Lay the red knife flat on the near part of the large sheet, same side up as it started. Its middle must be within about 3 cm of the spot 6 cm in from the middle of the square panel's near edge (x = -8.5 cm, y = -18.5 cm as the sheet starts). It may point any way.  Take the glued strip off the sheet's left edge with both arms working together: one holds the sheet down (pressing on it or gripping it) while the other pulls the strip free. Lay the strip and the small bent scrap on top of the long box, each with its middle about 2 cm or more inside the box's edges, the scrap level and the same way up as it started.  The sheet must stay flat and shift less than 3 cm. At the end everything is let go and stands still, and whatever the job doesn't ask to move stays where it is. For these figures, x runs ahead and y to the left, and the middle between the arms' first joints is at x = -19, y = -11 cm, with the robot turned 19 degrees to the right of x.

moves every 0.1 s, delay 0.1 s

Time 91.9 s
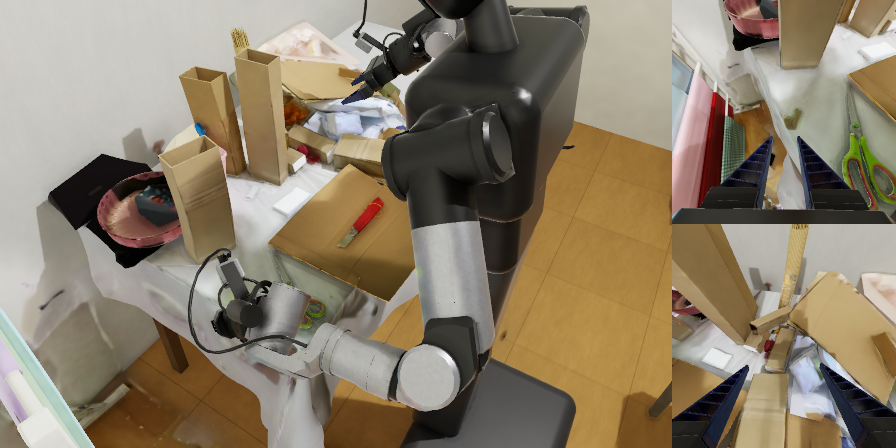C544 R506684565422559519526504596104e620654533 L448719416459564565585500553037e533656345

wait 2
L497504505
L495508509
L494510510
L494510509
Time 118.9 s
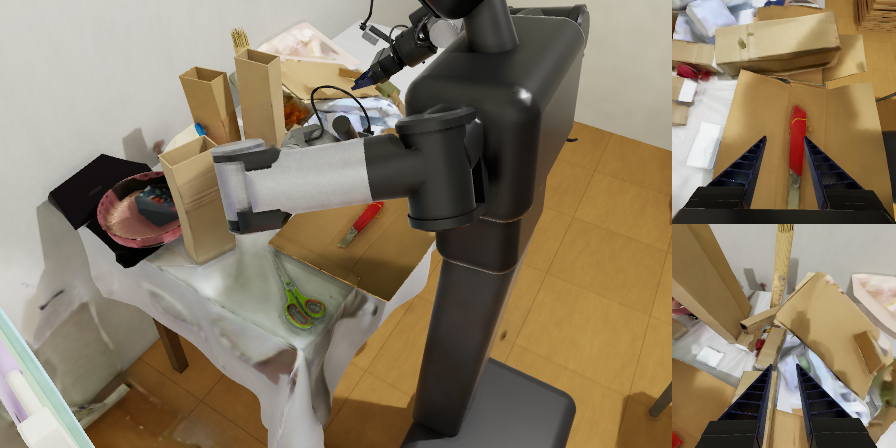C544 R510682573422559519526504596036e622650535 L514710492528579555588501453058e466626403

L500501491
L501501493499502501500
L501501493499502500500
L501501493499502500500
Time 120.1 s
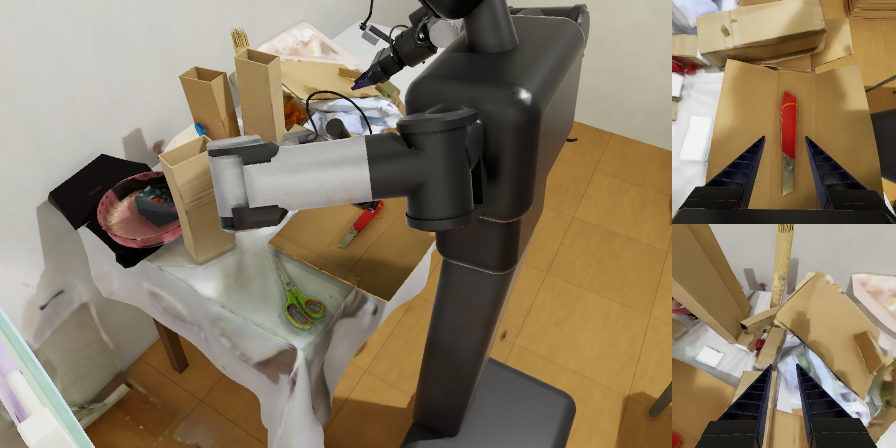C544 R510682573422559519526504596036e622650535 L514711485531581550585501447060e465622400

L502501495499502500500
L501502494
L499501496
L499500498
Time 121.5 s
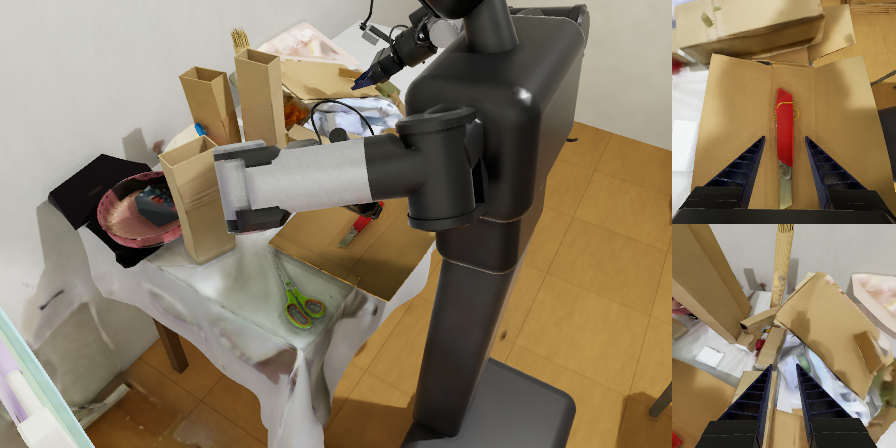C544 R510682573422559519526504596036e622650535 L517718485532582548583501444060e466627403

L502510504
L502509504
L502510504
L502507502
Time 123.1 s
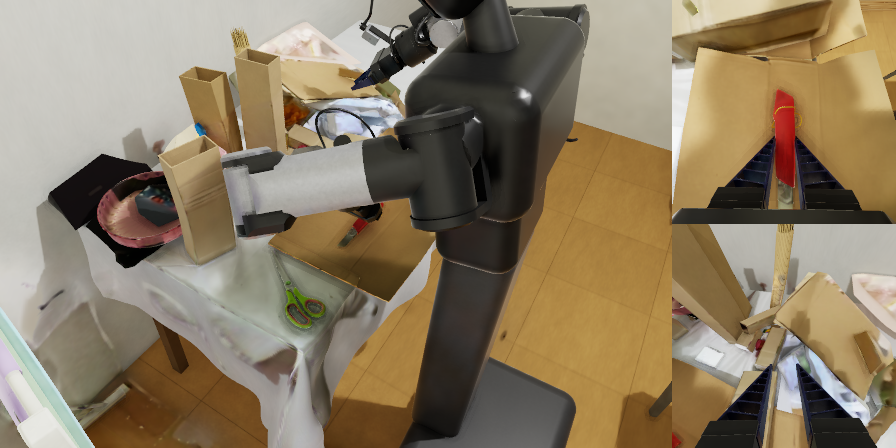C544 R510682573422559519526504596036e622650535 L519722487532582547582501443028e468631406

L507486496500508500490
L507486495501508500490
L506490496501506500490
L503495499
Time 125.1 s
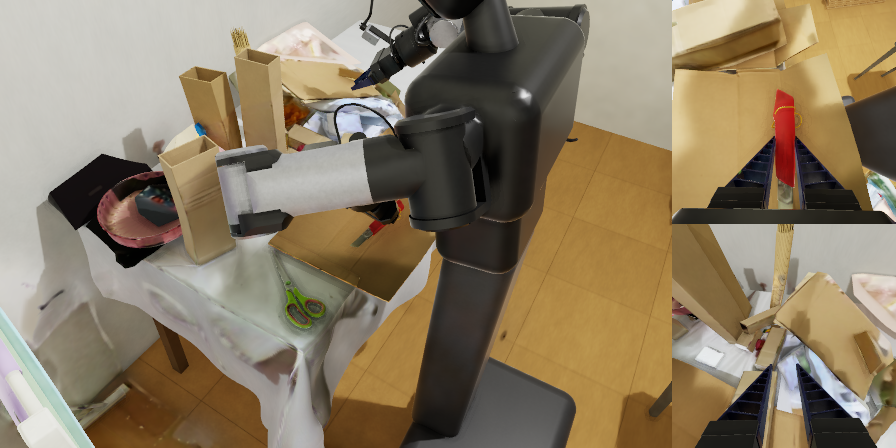C544 R510682573422559519526504596036e622650535 L529717479537582544575501434028e467629403

L511501489
L512501488e503512490
L511501490e503511491
L510503492
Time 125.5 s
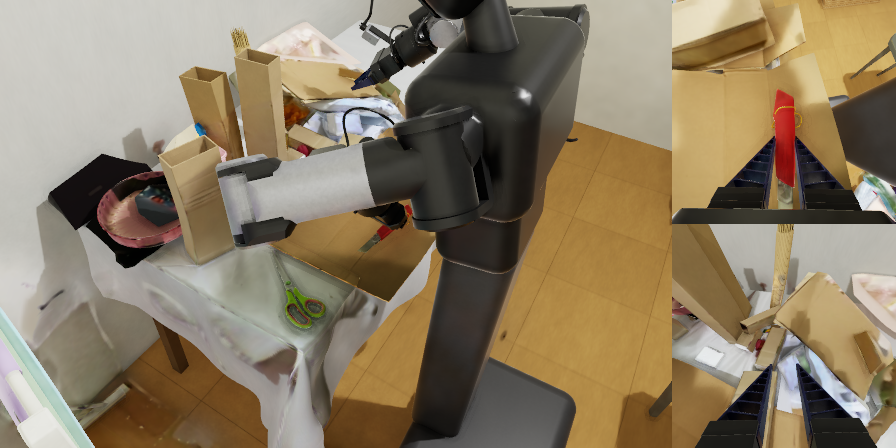C544 R510682573422559519526504596036e622650535 L533717474538582543574500433028e468632400

L510506492
L511508490
L512509489
L510507491500501500490
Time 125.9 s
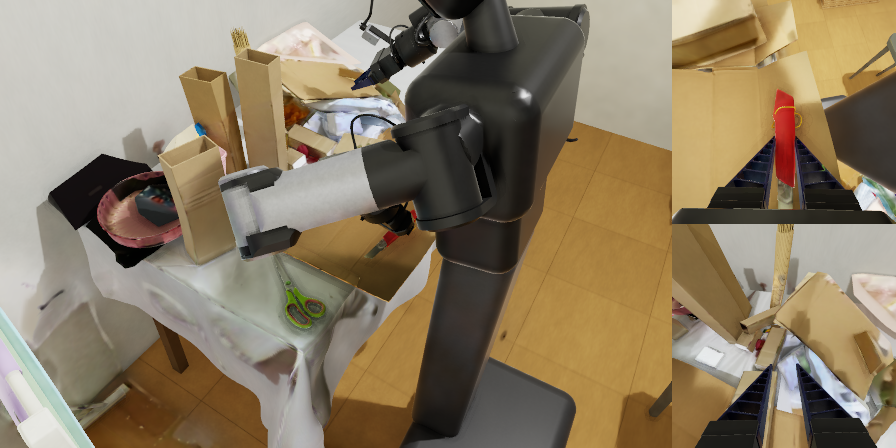C544 R510682573422559519526504596036e622650535 L537719472538582543575501433028e469636398

L506509494
L503511497
L501509499
L501506499
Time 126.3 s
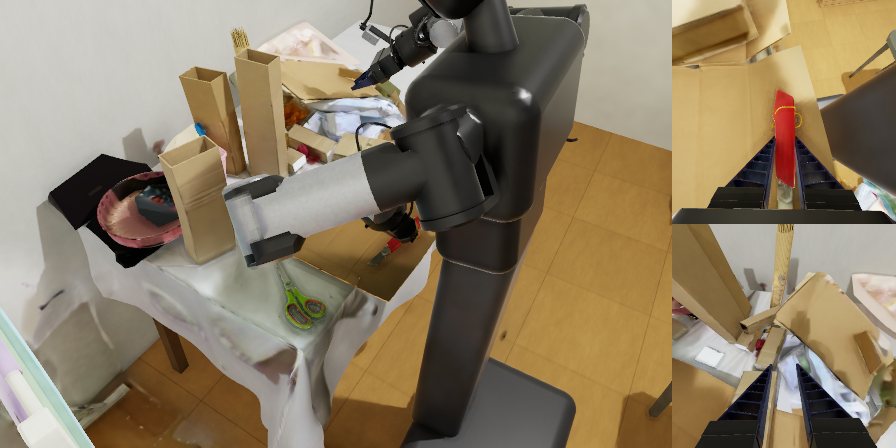C544 R510682573422559519526504596036e622650535 L539722470538582543574501433028e470639397

L500506499
L501504499499500500521
L501502500499500500521
L500501500500500500518
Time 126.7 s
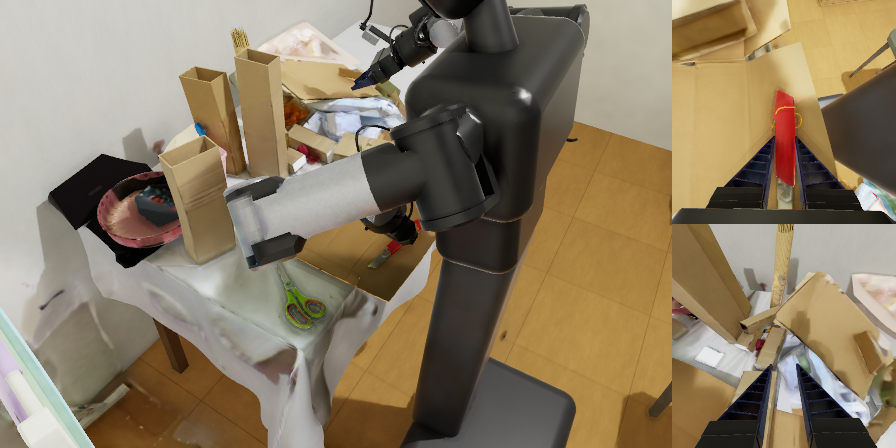C544 R510682573422559519526504596036e622650535 L539723470538582543574501433038e471640397

hold
hold
hold
hold
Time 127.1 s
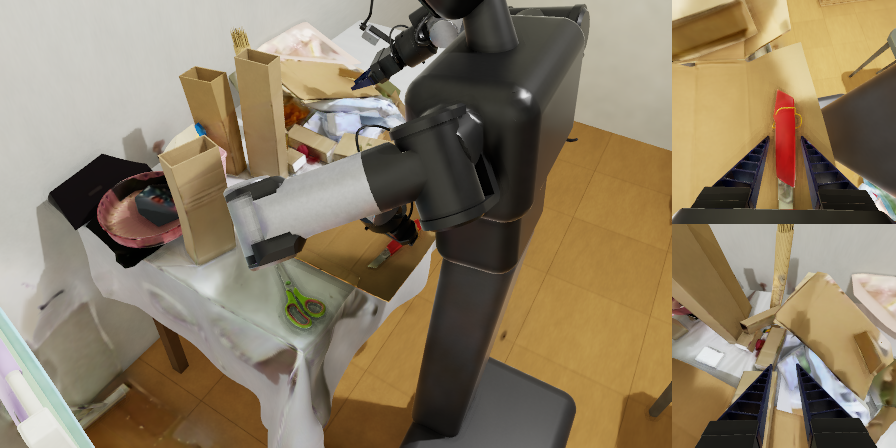C544 R510682573422559519526504596036e622650535 L539723470538582543574501433047e470640397

L499495498
L498489498
L497485499
L497484499
L497484499
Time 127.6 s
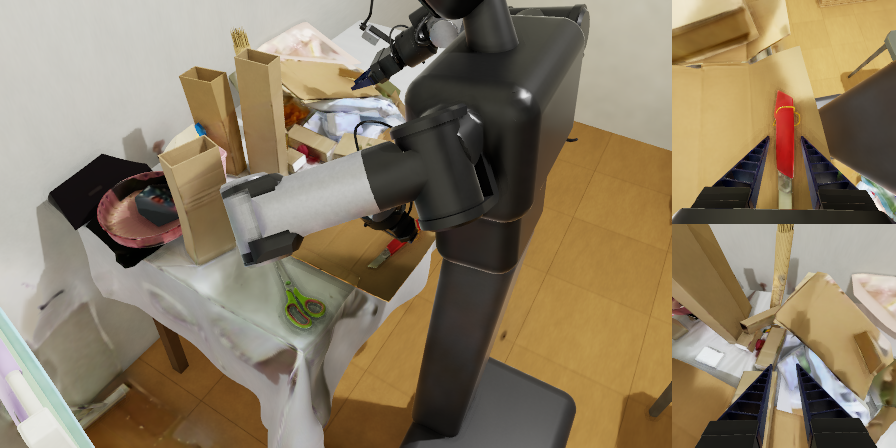C544 R510682573422559519526504596036e622650535 L538720469538582543574500433047e469637396

L497484499
L498489500e499496496
L499495500e500501496
hold
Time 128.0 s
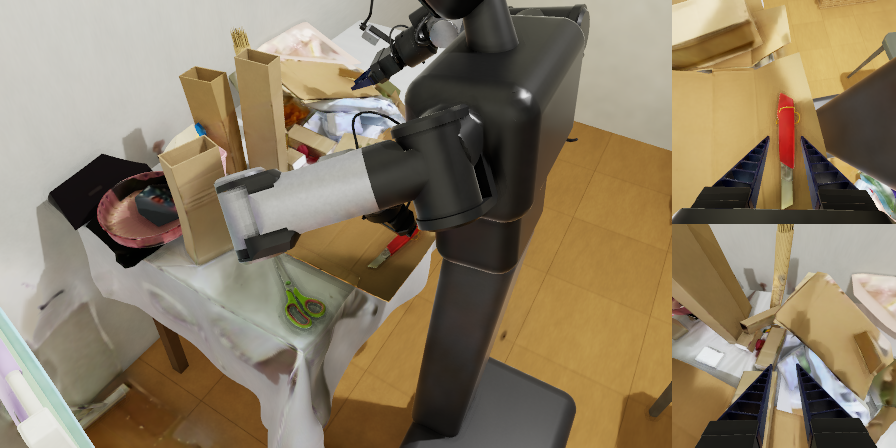C544 R510682573422559519526504596036e622650535 L537715469538582543574501433047e468634395

hold
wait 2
L494499499500496500500
L488499499500491500500
L485499498500489500500
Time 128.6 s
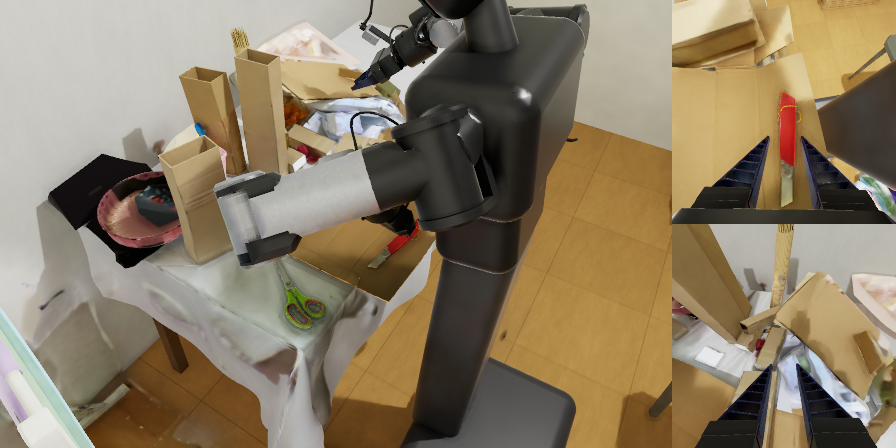C544 R510682573422559519526504596036e622650535 L535714468536582545577501436047e468635393

L488499498500491499500
L488499498500491499500
L486499499501490500500
L486499498500490500500
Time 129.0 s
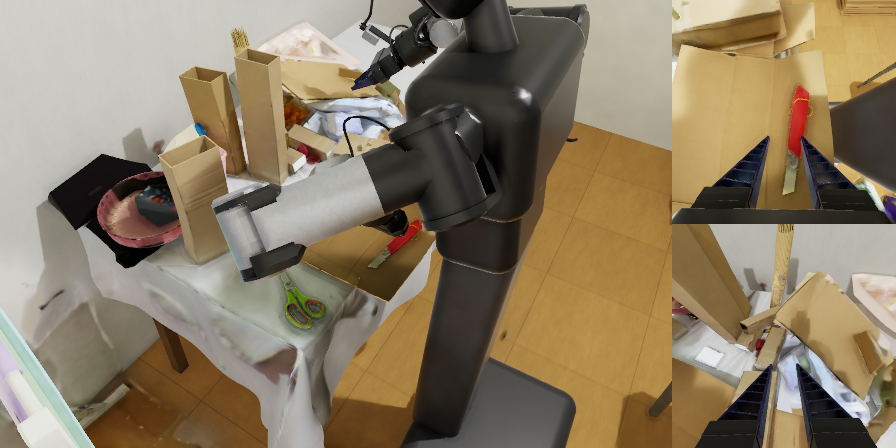C544 R510682573422559519526504596036e622650535 L529714468530582549585500448047e469635387

L488499497500491500500
R499502495500499500495 L490498499501493500500
R498504489500499499495 L493499499500495500500
R498506486500498499500 L493499499500495500500
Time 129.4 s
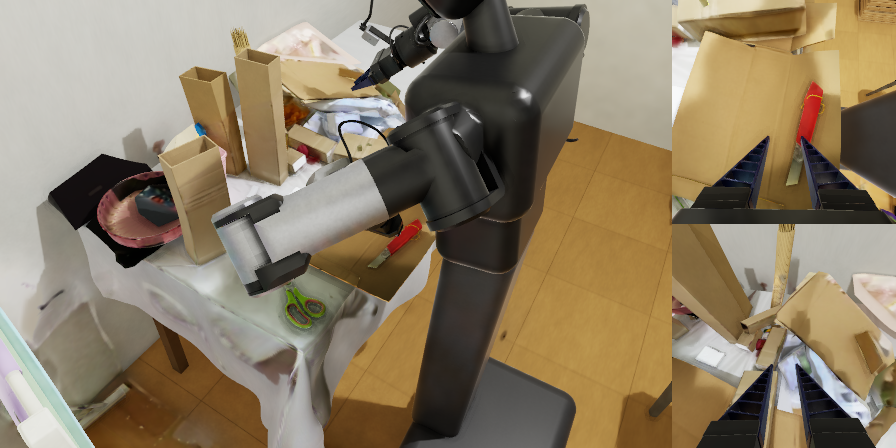C544 R510683572422559518526504597033e622650534 L525714467524582553591501458047e471636382

R498506485 L493499499500495500500
R499506485500498499500 L493500499500495500500
R498505484 L492499500501495500500e504504491
R499506485500498499500 L492499499500494500500e505504490
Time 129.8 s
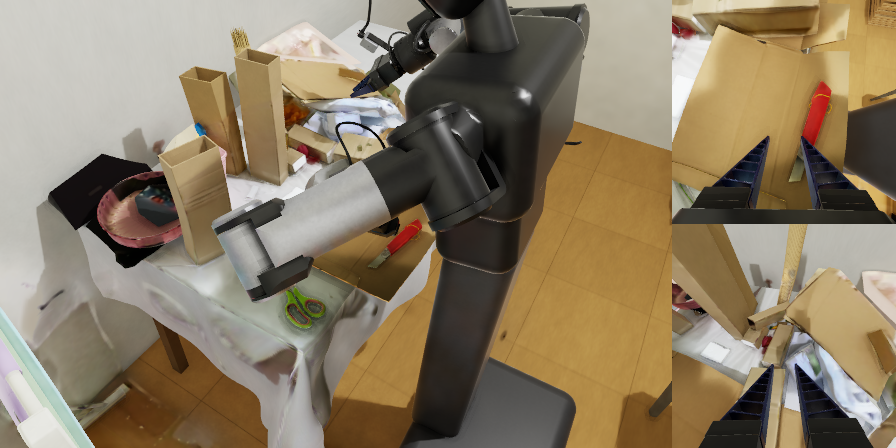C544 R509685566422560517523504597032e623652533 L522714467520581554594501465047e471637379

R499505488 L494499499500495500500
R499505489500498499495 L495499500501496500500
R499506487500498499495 L494500499500496500500
R499506485500498498500 L493500499500495500500
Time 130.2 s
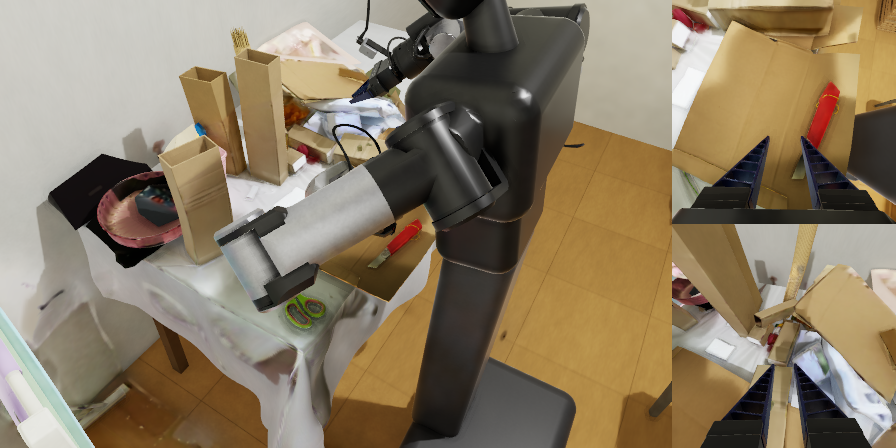C544 R509687562422561515521503598029e623653532 L519713466516581556596501471047e473638376

R499506485 L493499499500495500500
R498505485500498499500 L493499498500495500500
R498506485500497499500 L492499499500494500500
R499506486 L493500499500494500500
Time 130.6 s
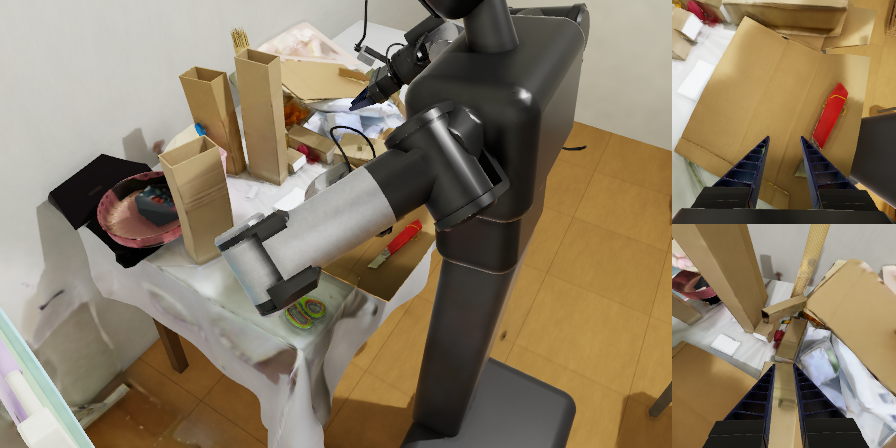C544 R508689556423562513519503598027e622654531 L516713466512581557598501478047e474638374

R499505489 L495499500501496500500
R499505488500498499495 L495499499501496500500
R499505486500498499495 L494499499500495499500
R499505485500498499500 L494500499500495499500
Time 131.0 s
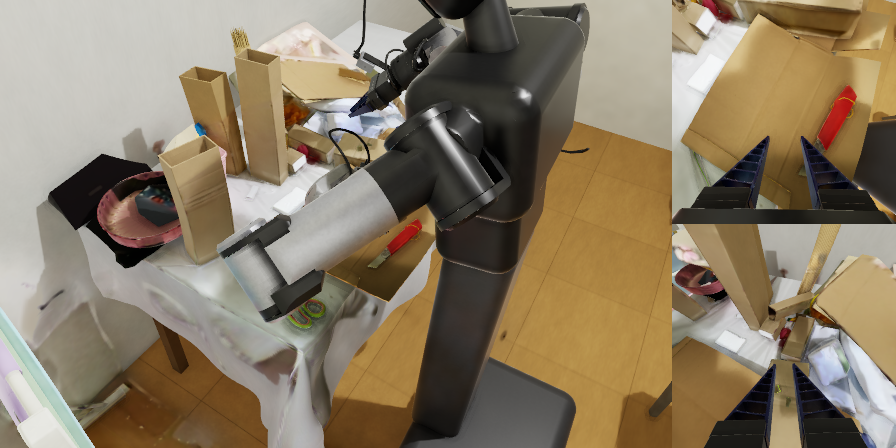C544 R508691551423563511516502599025e622655529 L513713465508581558599501485047e475639372

R499506485500498499500 L493500500500495500500
R499506485500498499500 L493500499500495500500
R499506485499498499500 L494499499500495500500
R499506485500498499500 L493499499500495500500
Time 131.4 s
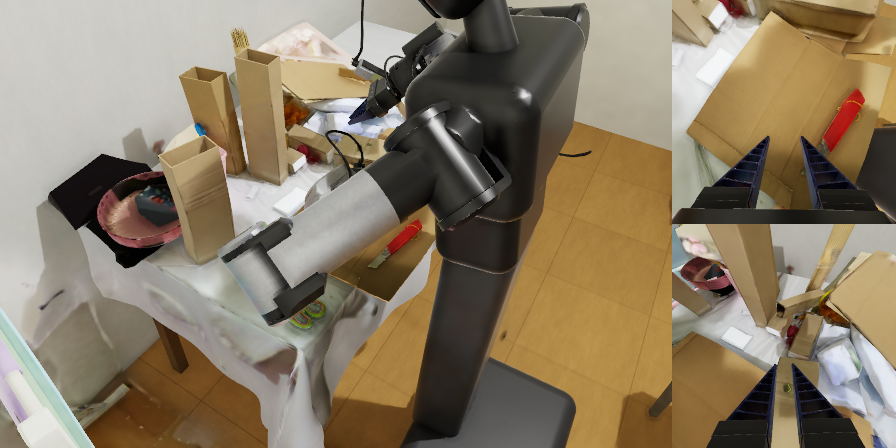C544 R507693546424564509514502599023e622657528 L511713465504581558600500492047e475639371

R499505489 L495499500501496500500
R498504487500498499495 L495500499500496501500
R499505487500498499495 L495500498500495500500
R498505485500498499500 L495499500501495500500
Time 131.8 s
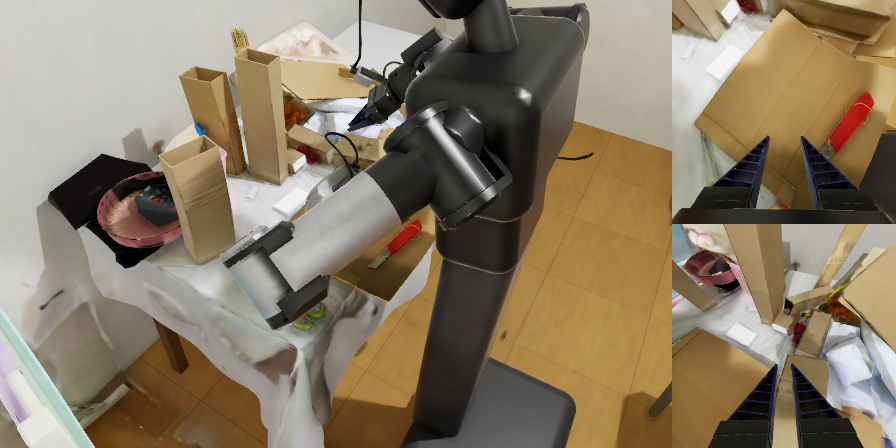C544 R507695541424565508511501599020e621658526 L508713464500581558600501499047e476640370

R499506485 L494500499500495500500
R498505485499498499500 L495500499500495500500
R498505485499497499500 L495499500501495500500
R498505485 L495499500500495499500
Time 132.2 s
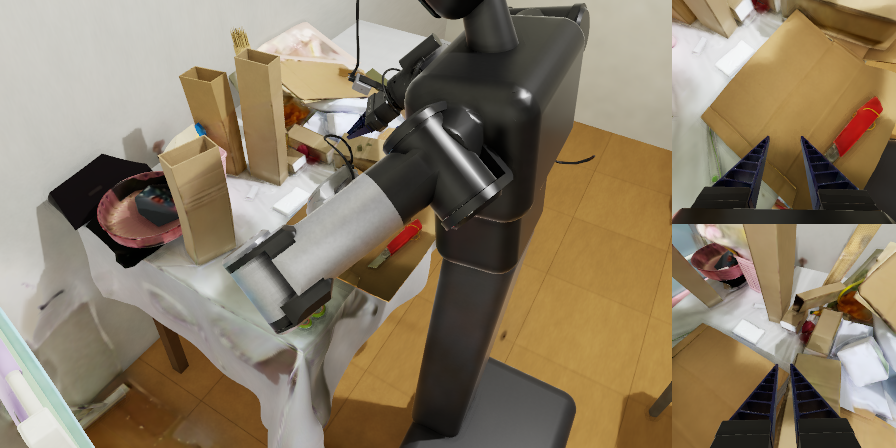C544 R506697535425566506509501600019e620660525 L506713464496581559600501506047e477641369

R499504489500499499500 L496500500500496500500
R499504488500498499495 L496500500500496500500e505506497
R498504487501498499495 L496500499500495500500
R498505485 L495499499501495500500
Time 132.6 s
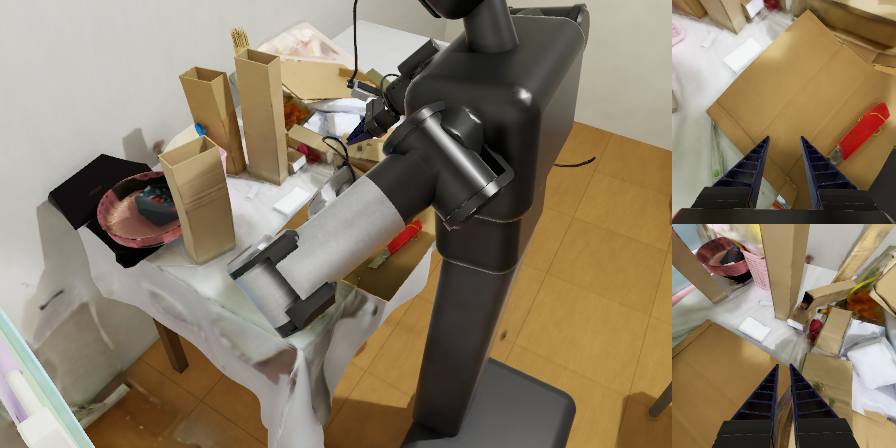C544 R506699531426567504507501600016e619661523 L504713463492581558599501513047e479643368

R498505485500498499500 L495499499501495500500
R498505485 L495500499500495500500
R498504485500498499500 L495500500500495500500
R498505484499497499500 L495500500501495500500
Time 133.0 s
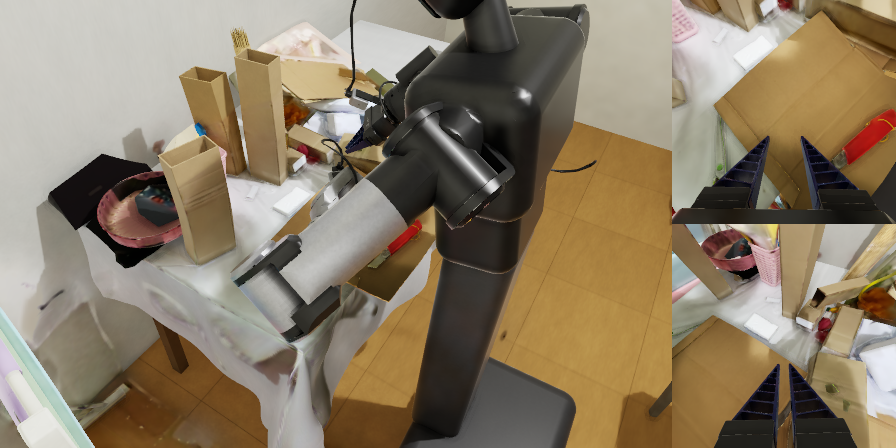C544 R505701525427568503504500600015e618663521 L501713463487581557598501520047e480644367

R498504489 L496500500500496500500
R498504489500499499495 L496500499500496500500
R498504487500498499495 L495499500501495500500
R498504485 L496500499500494500500
